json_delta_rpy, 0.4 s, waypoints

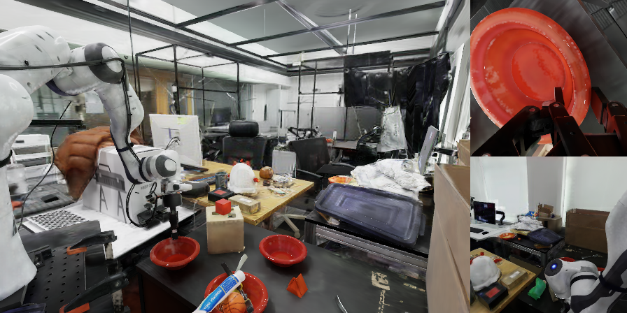R 442 249 60, -14 -40 -90, 31 85 -43, 34. Camera 173 -567 551, 56 81 -20, 82 -57 -1

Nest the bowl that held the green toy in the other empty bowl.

{"arm": {"position": {"x": 1.1, "y": 5.5, "z": -6.0}, "rotation": {"roll": 2.0, "pitch": -0.2, "yaw": 0.3}}}
